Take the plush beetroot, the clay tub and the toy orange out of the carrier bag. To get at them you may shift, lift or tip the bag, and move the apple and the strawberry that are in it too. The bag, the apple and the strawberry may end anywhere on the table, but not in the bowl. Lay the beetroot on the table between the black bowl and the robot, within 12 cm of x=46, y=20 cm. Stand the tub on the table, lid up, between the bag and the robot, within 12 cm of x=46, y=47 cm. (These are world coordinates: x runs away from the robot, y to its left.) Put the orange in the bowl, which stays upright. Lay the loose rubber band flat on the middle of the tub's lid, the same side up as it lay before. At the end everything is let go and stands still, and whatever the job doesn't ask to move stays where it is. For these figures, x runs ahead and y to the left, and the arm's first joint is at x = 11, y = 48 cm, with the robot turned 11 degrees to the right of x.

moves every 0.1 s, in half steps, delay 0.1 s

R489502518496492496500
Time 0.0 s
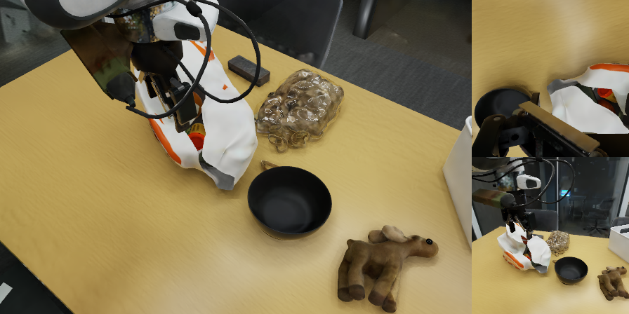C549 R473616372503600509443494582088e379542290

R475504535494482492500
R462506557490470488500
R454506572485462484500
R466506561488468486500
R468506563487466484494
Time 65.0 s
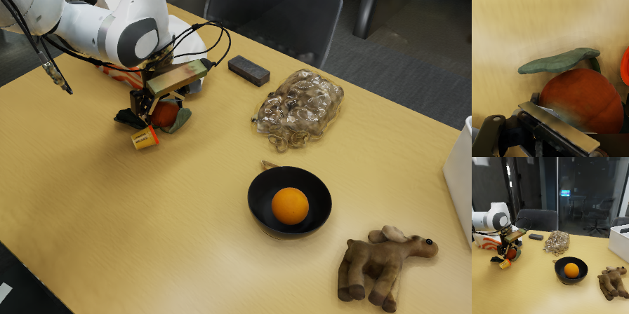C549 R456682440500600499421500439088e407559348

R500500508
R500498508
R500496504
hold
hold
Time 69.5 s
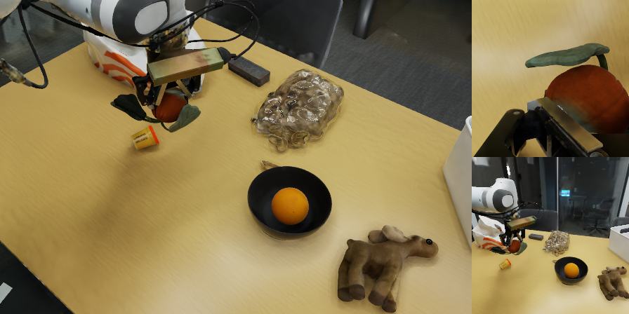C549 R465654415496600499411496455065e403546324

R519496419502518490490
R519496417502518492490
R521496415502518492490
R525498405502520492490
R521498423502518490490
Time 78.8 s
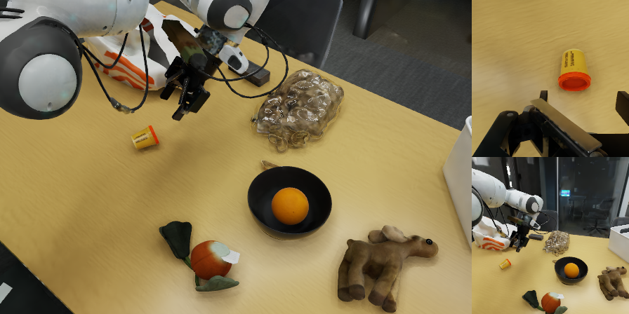C549 R461663427441577474454496589073e427581359

R502496508488512502500
R504496502488510502500
R504494498490508500500
R502492496490508502500
R502492494490508502500
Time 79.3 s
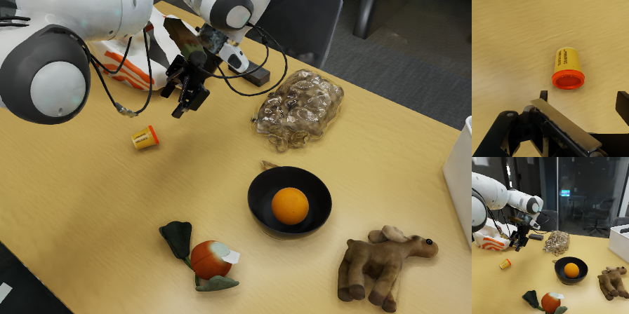C549 R461663430440576474456496590073e428585360

R502492492490508502500
R504496494492508500500
R504498496494504500500
hold
hold
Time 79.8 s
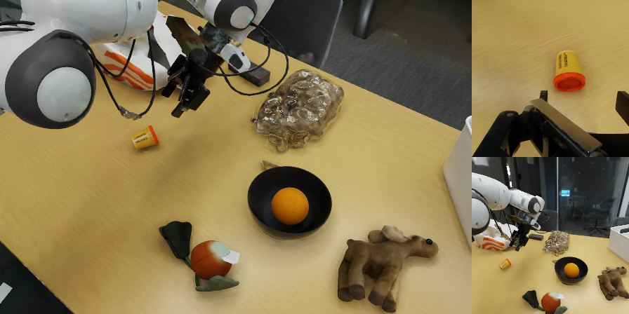C549 R461662429438574473459499591073e430586360

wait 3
R502500496
R502500496
R488516488
R475530483
R455550474
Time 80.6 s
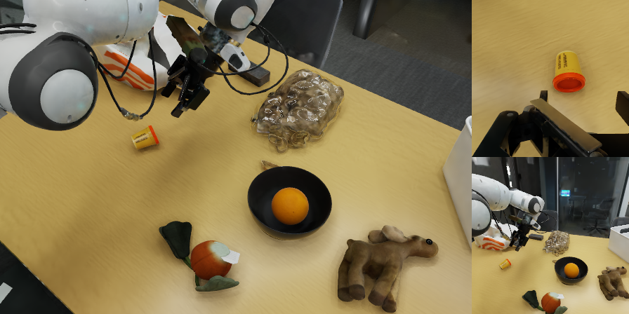C549 R461663429438574473459500591073e430586360

R441562468
R437558462
R439548458
R447536458504496498500
R455530458506496498500
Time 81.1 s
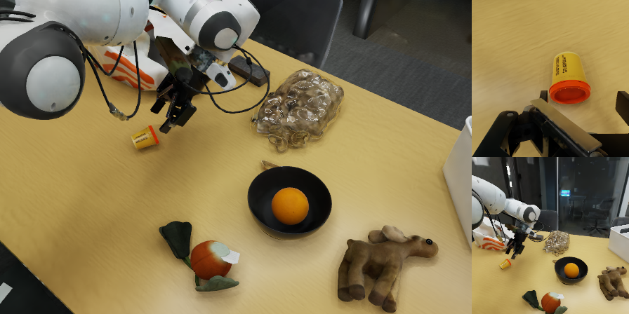C549 R451675426438573471460502591073e425582361

R469518465506498498500
R473516467506498498500
R475516469508498498500
R475516473508498498500
R479512475506496500500
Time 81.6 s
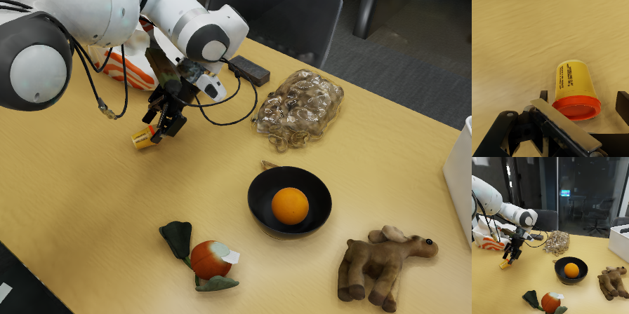C549 R447680423438573471460503592073e422578360

R479510479506496500500
R483510481506498498500
R483510481508498498500
R481510481508498498500
R481510481508498500500
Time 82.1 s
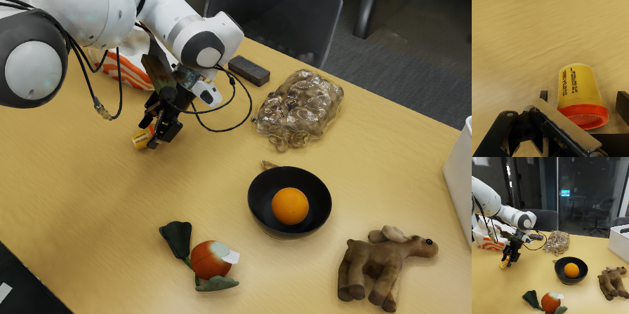C549 R445683422439573471460503591073e421577360

R483504483508498500500
R487502484508498500500
R490498488508498500500
R492496490508498500500
R492496490508498500500
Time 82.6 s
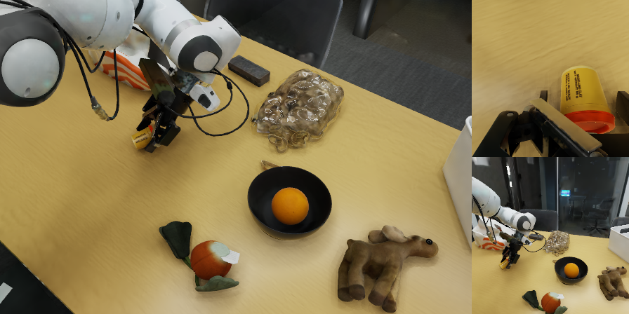C549 R444684421439573470459503591073e421576359

R492496490508498500500
R490496488
R490498486
R492502488
R494506492
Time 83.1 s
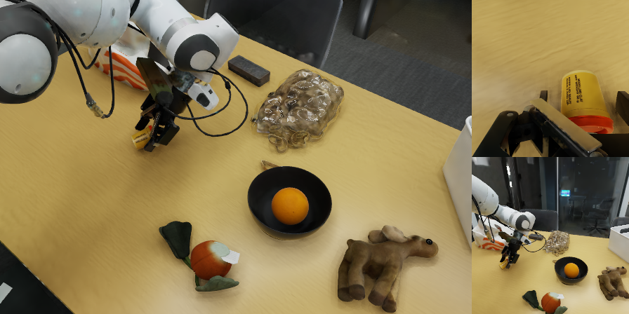C549 R443682420439575473458500591073e420574358

R498506498
R500504502
R502502504
R502502506
R502502506
R502502506
R502500506
R504500506
R504502504
R504502504
R504502502
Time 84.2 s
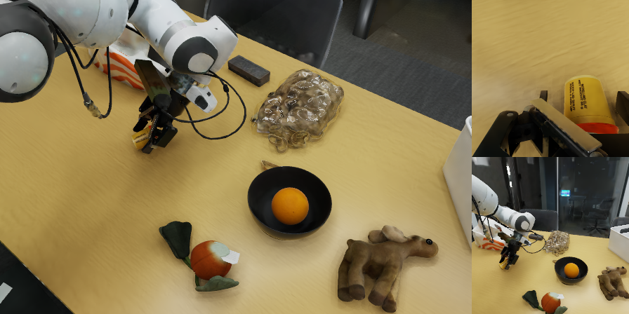C549 R442683420439574473459499591073e419573357

R502502502
hold
hold
hold
hold
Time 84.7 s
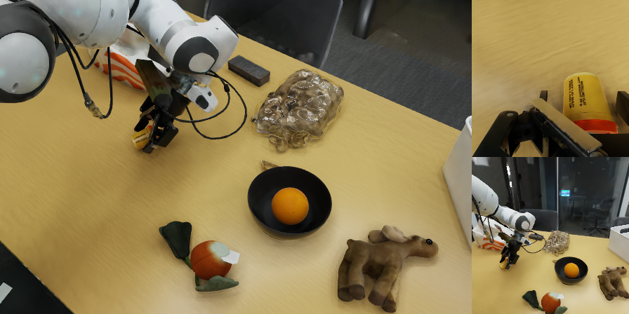C549 R443683420439575473459499591073e420573357

hold
R500498498498500500460
R500496498498500500460
R498498498498500500460
R498498498498500500460
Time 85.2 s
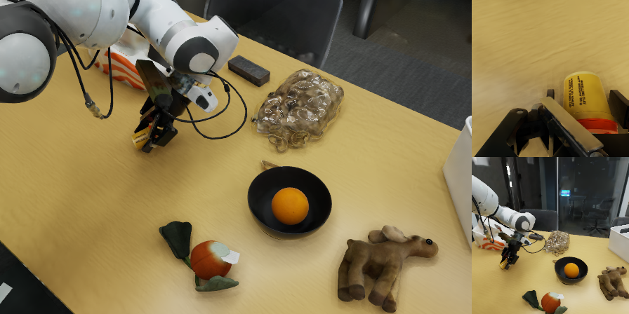C549 R443683420439574473458500591051e420573358

R500500498498500500460
R500500498498500500460
R500500498498500500460
R500500500500500498460
hold
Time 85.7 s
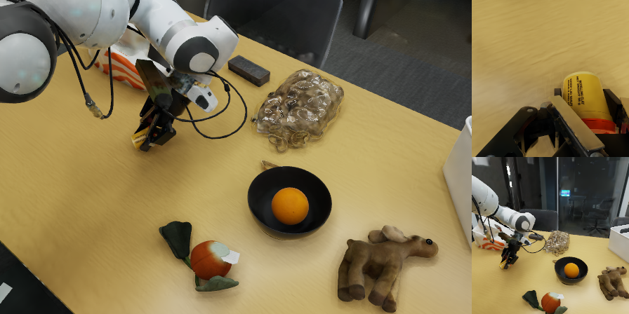C549 R442683420439574472458500591046e419573358

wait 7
R502478498504504492490
R504454500506506486490
R498418486511510476490
R491388470515514465490
R482392451515516457490
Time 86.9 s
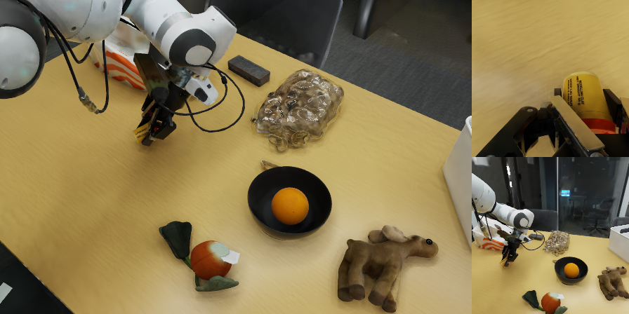C549 R445677422446581478462501593046e415567352

R474408435514516453490
R465436423512516454490
R463462417510516454490
R463482413510516452490
R465490411510516452490
